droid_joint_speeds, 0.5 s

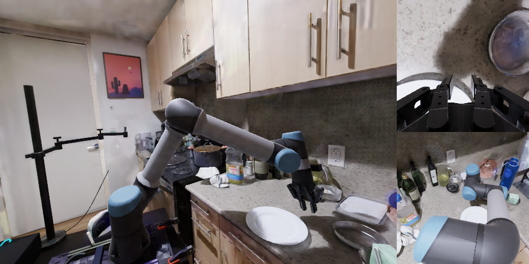R joints -211 -57 83 -124 -100 -37, 658 -293 78, 2 -21 -98, 8 -97 21, 28. Camera 22 -658 468, 42 90 -10, 90 -43 -6

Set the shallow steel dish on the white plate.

[-0.02, 0.12, -0.19, 0.06, 0.00, -0.02, 0.67]
